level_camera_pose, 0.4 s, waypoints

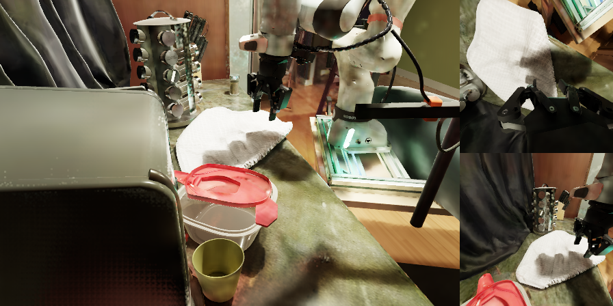R 91 332 769, -10 99 5, 64 10 -76, 59. Camera 455, 0 51 86, 100 1 0
R523583442490599505564510424059

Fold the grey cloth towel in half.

R519599423500600501582500443060
